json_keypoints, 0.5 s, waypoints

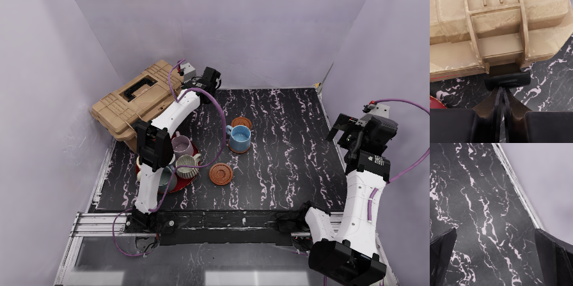R 256 -435 252, 79 -39 -47, -45 -89 0, 91. L 515 162 194, 68 57 -46, 63 -77 -2, 0. Camera -125 23 852, 51 2 -86, 0 -100 -3
{"right": {"points": [160.5, -387.4, 307.6, 280.4, -385.1, 251.9, 230.8, -484.4, 251.6]}, "left": {"points": [433.5, 94.3, 249.9, 521.4, 154.6, 194.1, 508.8, 170.1, 194.4]}}

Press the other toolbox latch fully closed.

{"right": {"points": [159.9, -386.7, 309.6, 279.8, -385.2, 253.8, 229.4, -484.4, 253.7]}, "left": {"points": [455.5, 119.6, 258.8, 544.3, 177.0, 201.2, 531.9, 192.7, 201.2]}}
